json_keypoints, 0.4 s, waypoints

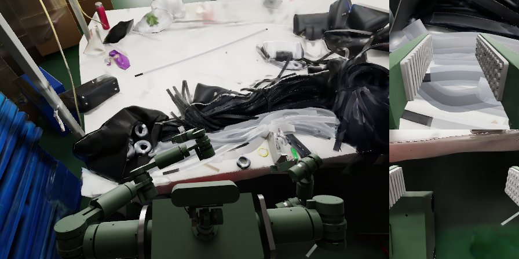R 318 -435 138, 29 1 -96, -2 -100 -2, 85. L 539 85 162, 46 30 -84, 42 -90 -10, 41. Camera -124 30 1277, 54 -3 -84, -7 -100 -1
{"right": {"points": [282.9, -436.2, 252.9, 319.3, -382.0, 139.3, 317.0, -487.2, 137.1]}, "left": {"points": [484.7, 49.0, 262.4, 552.4, 57.5, 159.0, 526.6, 112.8, 164.9]}}

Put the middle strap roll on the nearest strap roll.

{"left": {"points": [512.3, 138.6, 173.2, 588.3, 196.4, 94.1, 539.1, 234.6, 99.4]}}
